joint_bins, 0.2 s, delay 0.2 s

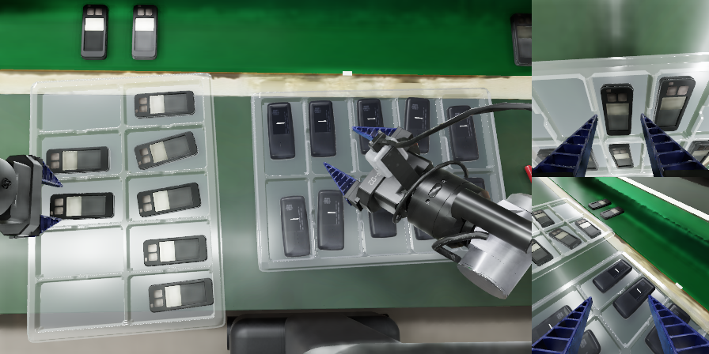R joints -5 -28 42 -123 -12 43 -91, 330 29 126, 58 63 -52, 77 -63 9, 73. L joints -18 83 -45 -70 110 56 19, 254 503 49, 1 -15 -99, 100 3 0, 57. Camera 144 196 862, 18 -6 -98, -1 -100 6

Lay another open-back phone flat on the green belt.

128 128 128 128 128 128 128 182 127 122 127 134 125 127 130 138
